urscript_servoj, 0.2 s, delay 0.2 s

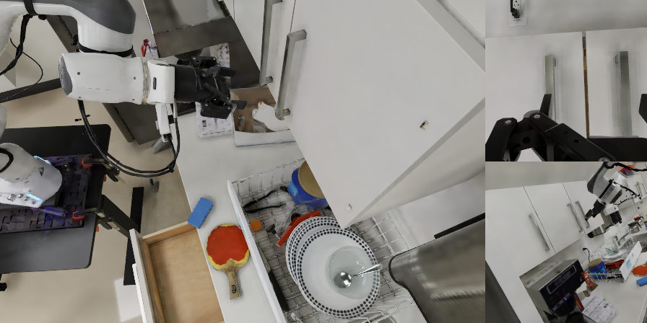R joints -6 -1 4 -109 64 167 -69, 740 -51 577, 90 17 -40, -17 98 4, 88. Camera 706 -511 1120, 4 45 -89, 100 -8 0
servoj([-0.1040, -0.0122, 0.0715, -1.8957, 1.1235, 2.9210, -1.1982])
rq_move(0)

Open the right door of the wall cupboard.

servoj([-0.1773, 0.0700, 0.1308, -1.8052, 1.2454, 3.0230, -1.3320])
